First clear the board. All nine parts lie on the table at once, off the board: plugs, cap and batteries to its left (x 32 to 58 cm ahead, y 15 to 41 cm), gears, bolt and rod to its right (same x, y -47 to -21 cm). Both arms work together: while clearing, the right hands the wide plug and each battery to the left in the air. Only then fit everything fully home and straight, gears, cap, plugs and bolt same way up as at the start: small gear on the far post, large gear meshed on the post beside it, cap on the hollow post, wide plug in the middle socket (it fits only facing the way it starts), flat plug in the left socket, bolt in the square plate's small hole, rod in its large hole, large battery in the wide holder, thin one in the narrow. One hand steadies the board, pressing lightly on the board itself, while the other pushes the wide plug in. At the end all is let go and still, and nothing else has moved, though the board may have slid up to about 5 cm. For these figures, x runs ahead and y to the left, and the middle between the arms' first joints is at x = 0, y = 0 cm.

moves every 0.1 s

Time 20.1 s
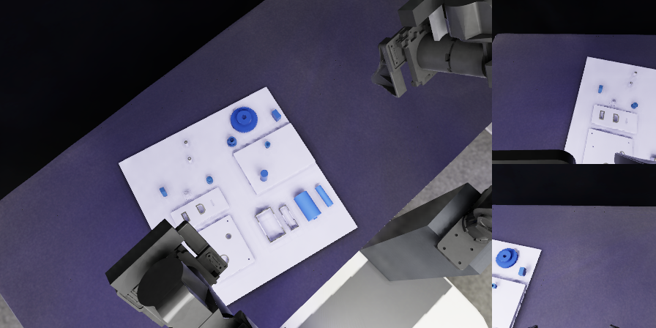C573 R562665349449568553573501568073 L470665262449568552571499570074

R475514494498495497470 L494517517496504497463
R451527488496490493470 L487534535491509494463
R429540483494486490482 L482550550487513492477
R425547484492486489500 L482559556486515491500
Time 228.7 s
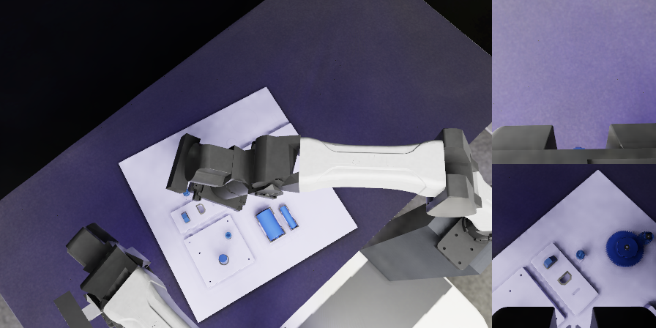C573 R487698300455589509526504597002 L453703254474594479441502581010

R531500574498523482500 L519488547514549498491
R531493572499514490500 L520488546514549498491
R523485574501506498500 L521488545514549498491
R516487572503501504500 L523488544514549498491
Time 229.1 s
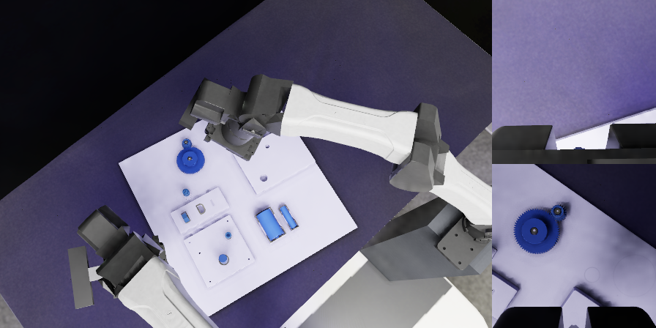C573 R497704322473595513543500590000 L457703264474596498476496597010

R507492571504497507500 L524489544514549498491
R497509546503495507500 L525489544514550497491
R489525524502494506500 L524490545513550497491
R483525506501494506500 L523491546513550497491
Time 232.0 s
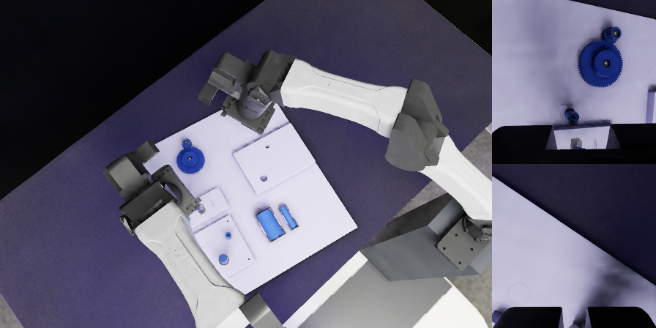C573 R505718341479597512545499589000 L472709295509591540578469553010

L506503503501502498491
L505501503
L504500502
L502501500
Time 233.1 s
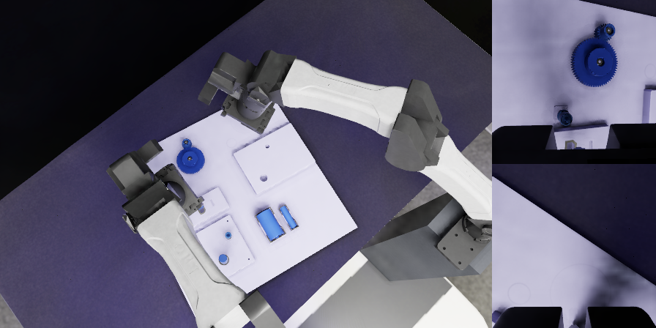C573 R505718341479597512545499589000 L474710296511591541579467552010

L500508495497499498491
L500507496
L500504496
L499502496
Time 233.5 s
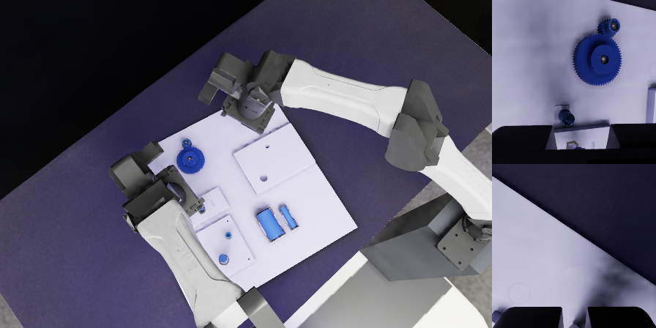C573 R505718341479597512545499589000 L474712295512591539578467552010

L499504496
L500507496498500499491
L501510496497500498491
L500511497497500498491
L500508497
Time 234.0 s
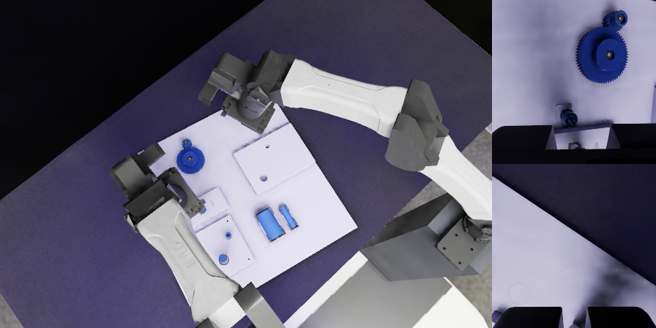C573 R505718341479597512545499589000 L474714295514592538578466553010

L500503498
L499503498
L499503498
L499503498
L500504498
L500503498
L500503498
L500503498
L500503498
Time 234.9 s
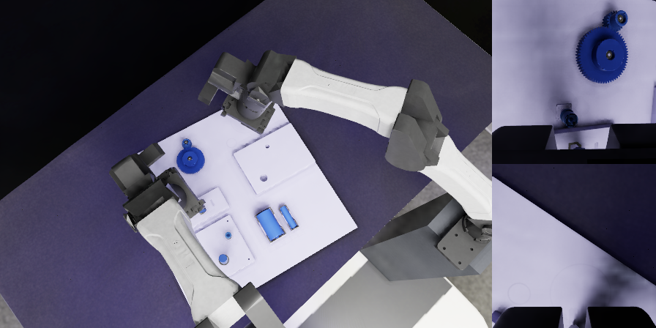C573 R505718341479597512545499589000 L474714295514592538578466553010

L500503498
L497503499
L495503499500499501491
L493503499
L490503499501498502491
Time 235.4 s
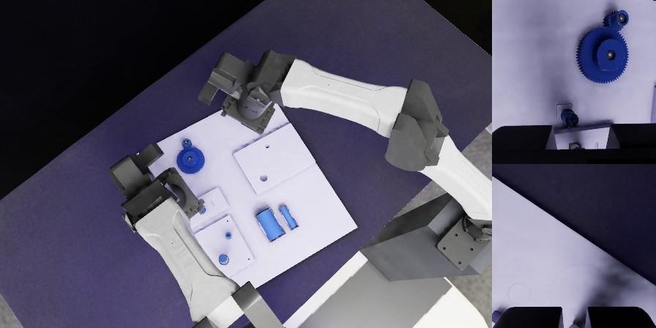C573 R505718341479597512545499589000 L474714294515591538577465553010

L488503500502498503491
L487502501502497503491
L489501501502498504491
L489501501501498504491
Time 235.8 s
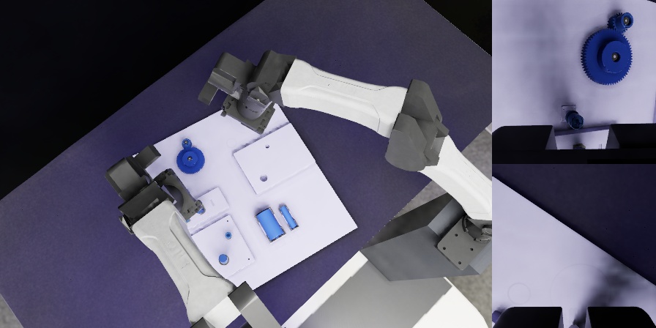C573 R505718341479597512545499589000 L473715294516591539577464553010

L490501501501498504491
L490499500501498504491
L490498500501498505491
L490498500501498505491
L490498500501498504491
L491498500501498504491
L492499501501499508491
L492499501501499512491
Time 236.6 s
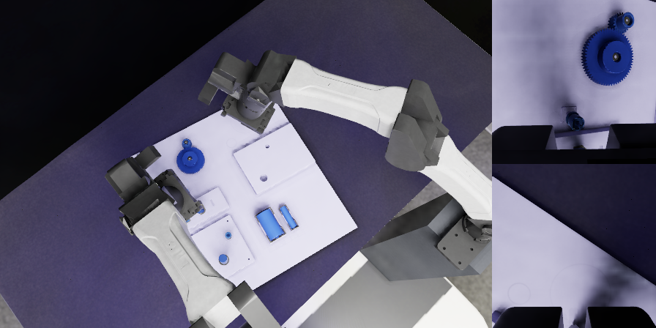C573 R505718341479597512545499589000 L473715294515591540577464553010

L493499501501500515491
L493499501499500518491
L493499501499500518491
L493499501498500518491
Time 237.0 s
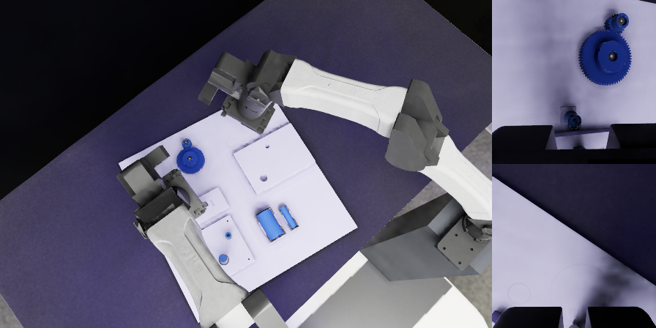C573 R505718341479597512545499589000 L473715294504591541581473551010

L494499501499500518491
L495499501499500518491
L495499501499500518491
L495499501499500517491
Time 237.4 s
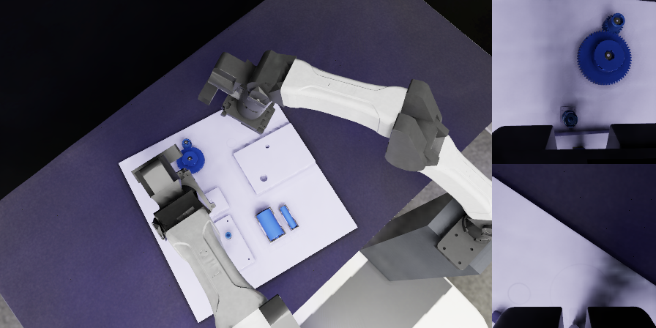C573 R505718341479597512545499589000 L474716294492591540585486551010

L496499501499500517491
L496499501499501517491
L498500501499501513491
L500502500499501508491
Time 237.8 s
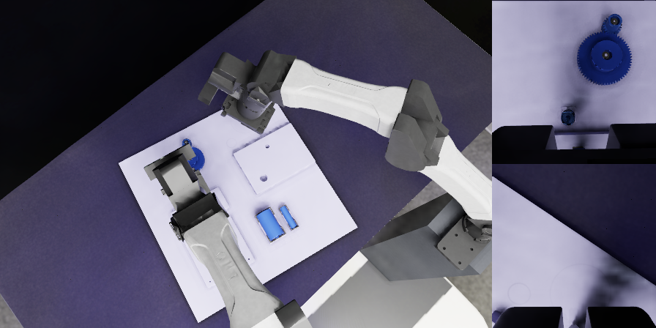C573 R505718341479597512545499589000 L474716294480590540586497550010

L501504500500501505491
L502505500500501503491
L503505500
L503505500
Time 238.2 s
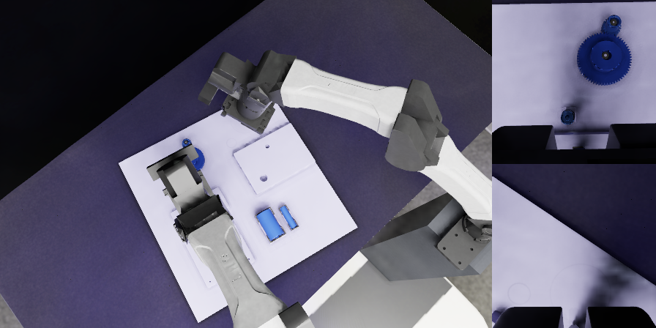C573 R505718341479597512545499589000 L474716294478589540586499550010

L502505500
L502505500
L503505500
L502505500
L502505500
L503505500
L502506499
L502506499
L502507498
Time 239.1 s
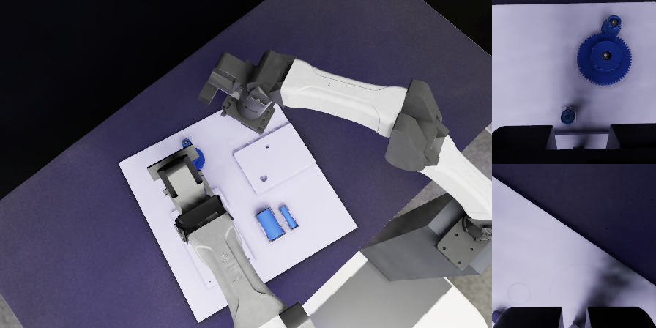C573 R505718341479597512545499589000 L474716294477589541586499550010

L502508497
L503509497
L502509497
L502509497
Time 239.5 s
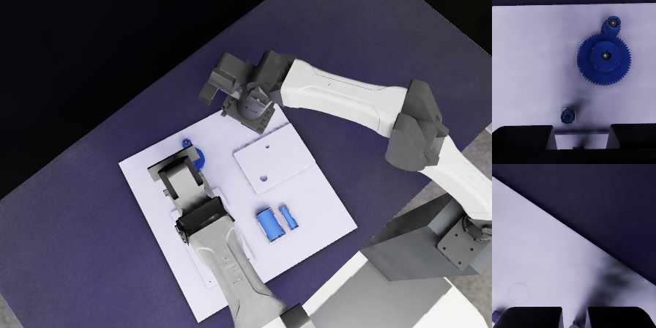C573 R505718341479597512545499589000 L474716294477588541586499550010

L503509497
L503509497
L503509497
L502509497
L503509497
L503509497
L502509497
L502506498
L501502500
L501501500497501500523
L501501500497501500523
L501501500497501500521
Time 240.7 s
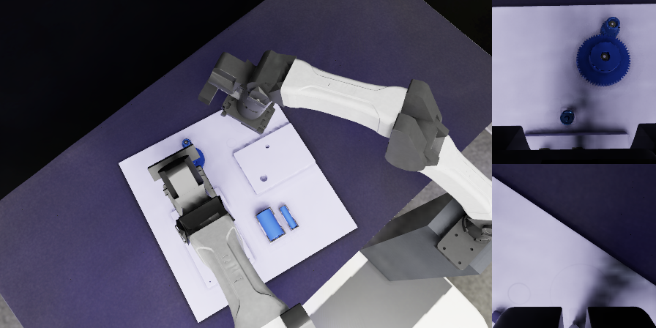C573 R505718341479597512545499589000 L474716295477588541586499550032

L501500499
L502494499
L503487499
R497487500501499503500 L505478499
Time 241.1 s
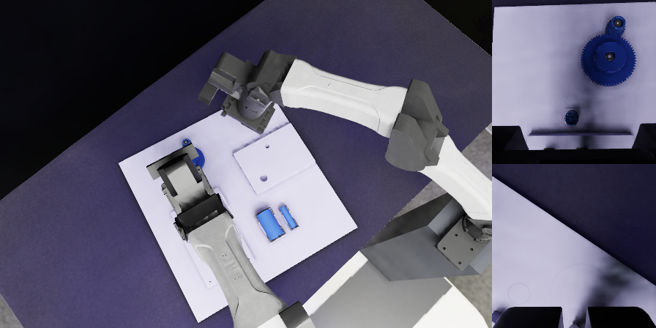C573 R505718341479597512545499589000 L473715294475589539586502551032

R495474501502499505500 L507470500
R493453502504500510500 L508464501
R491431503507500514500 L509460501502502498500
R493413497508501517500 L504449492501504498500
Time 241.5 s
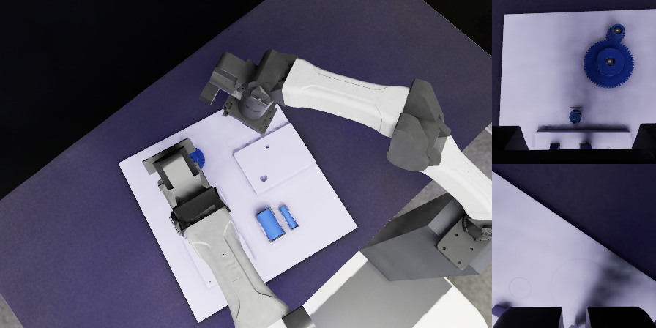C573 R506715340479597512545499589000 L472710294475590536586503551032

R492397493509502521500 L500438484501506497500
R500404478507505518500 L486437465498511496500
R510420466505508514500 L476442447495516495500
R519441454502509509536 L473452433491521493500
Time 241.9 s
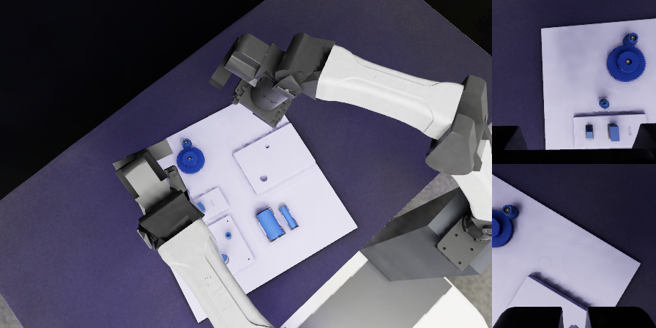C573 R510695334471594516550500587004 L461695284476591534589506546032

R523453451501510507536 L476460428489525491500
R526457455501511507529 L489467441492522491500
R528456460502513509507 L498475456495519491500
R531456463502514510500 L511489476497514491500
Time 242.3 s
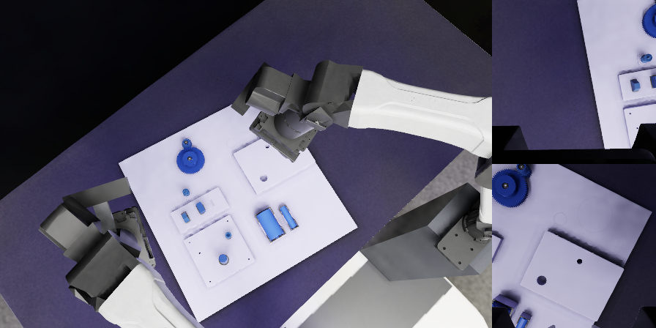C573 R520691320476596515556501583037 L449685265481594528593508535032

R533459464503514510500 L518494493500511491500
R534471466503513508500 L519496503502508493500
R536483467502513506500 L516495506504505494500
R528491475502511504500 L513493507504504496500
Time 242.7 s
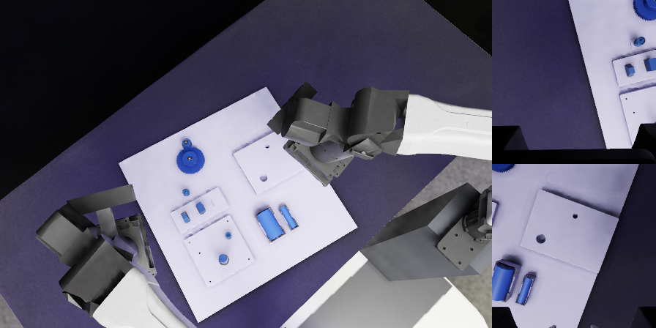C573 R537688306481597518566499575036 L451685262488596526596505528032

R519493482502510505500 L513493508504503496500
R504488492503507508500 L510493507504502497500
R496483498503504510500 L508494506503502498500
R490478501504502512500 L505495504
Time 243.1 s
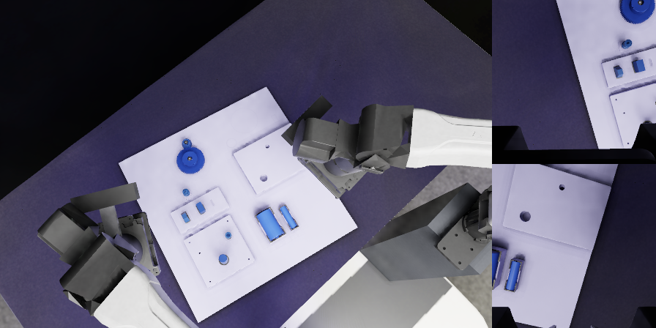C573 R542692302488598518570496571036 L453685263491596528596501526032

R489477502504501512500 L502496502
R489477502504501512500 L500496501
R489477501504500512500 L499497500
R490479501503500511500 L499497499
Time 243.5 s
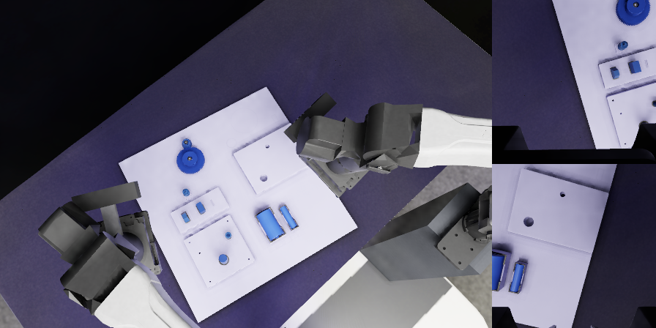C573 R542690303484597520571497570036 L454684264492595529597500526032

R491485501502500508500 L499497499
R494493501501500504500 L499497499
R496498501 L499497499
R497499500 L499498499
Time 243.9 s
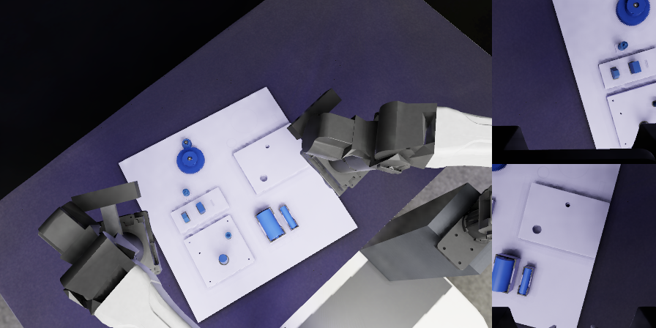C573 R540686303478595522571501570036 L454684264492595529597500526032

R498499500 L499498499
R498499500 L499498499
hold
hold
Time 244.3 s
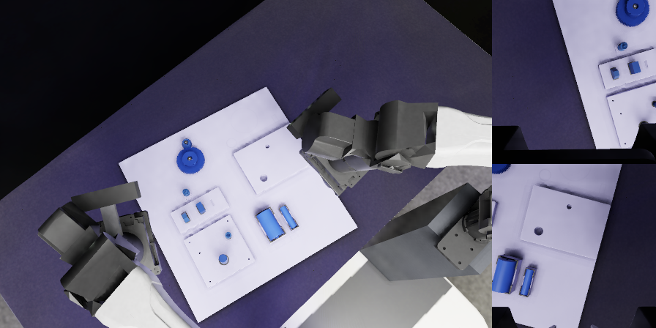C573 R540686303477595522571501570036 L454684264492595530597500526032

hold
R501502500
R501502500
R501502500
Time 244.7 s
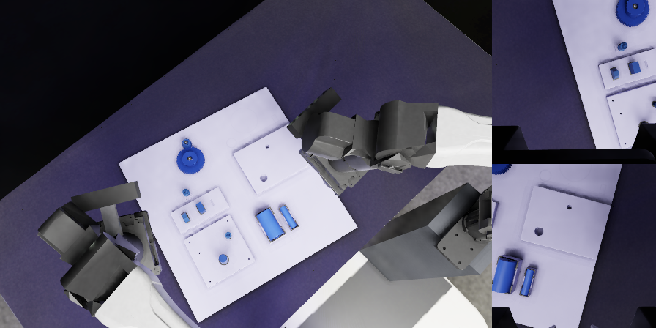C573 R540685303477595522571501570036 L454684264492595530597500526032

R501502500
R501502500
R501502500
hold
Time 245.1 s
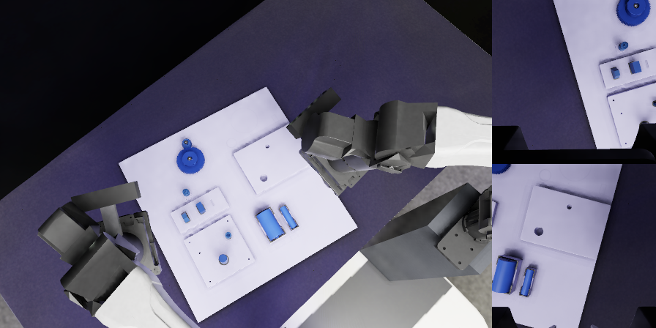C573 R539686303477595522571501570036 L454684264492595529597501526032

hold
hold
hold
hold
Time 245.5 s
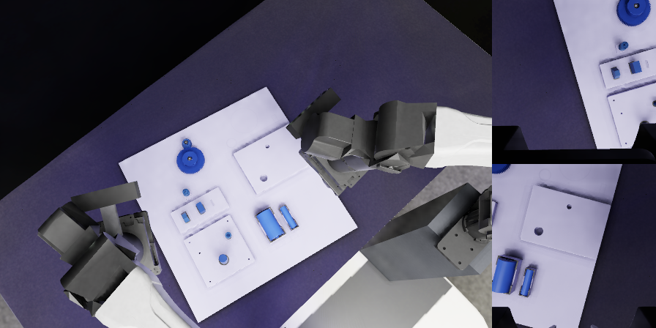C573 R539686303477595522571501570036 L454684264492595529597501526032

done
